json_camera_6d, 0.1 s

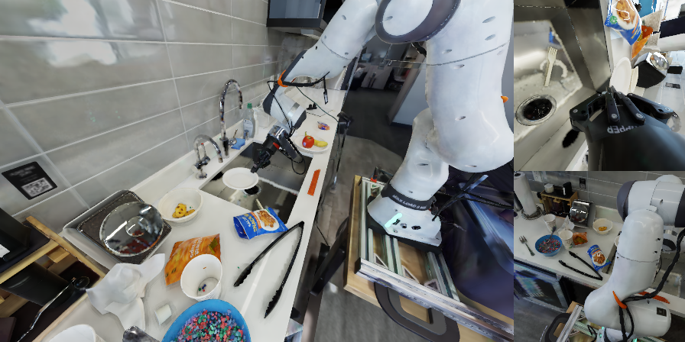R -13 -1 752, -56 83 -8, -43 -37 -82, 7. Camera 524, 5 -79 -61
{"arm": {"position": [-0.013, -0.001, 0.752], "rotation": [0.707, 0.426, -0.564, -0.433, -0.370, -0.822], "gripper": 0.007}}

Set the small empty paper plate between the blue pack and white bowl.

{"arm": {"position": [-0.044, 0.012, 0.725], "rotation": [0.815, 0.387, -0.430, -0.311, -0.334, -0.890], "gripper": 0.000}}
